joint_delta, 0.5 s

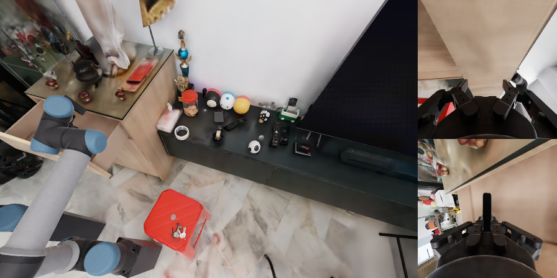R joints -169 -97 96 -105 -50 24, 420 133 468, 8 67 -74, -9 -74 -67, 14. L joints -162 -135 146 -18 -218 87, 255 266 346, 82 -57 7, -9 0 100, 85. Camera 174 -657 1122, 50 17 -85, 32 -95 0

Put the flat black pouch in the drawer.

R500501532467500500486
